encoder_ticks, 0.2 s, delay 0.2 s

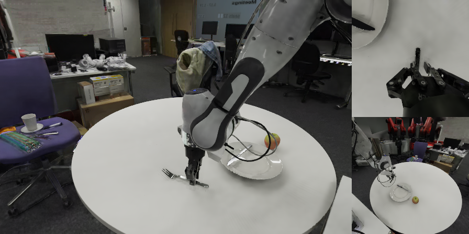R joints 9 33 0 -122 -1 154 -11, 549 95 23, -2 0 -100, -36 93 1, 35. Camera 179 568 566, 63 -64 -43, -72 -70 0
2152,2420,2053,655,2036,3805,1926,35

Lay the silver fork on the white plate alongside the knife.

2150,2441,2051,671,2033,3823,1914,35
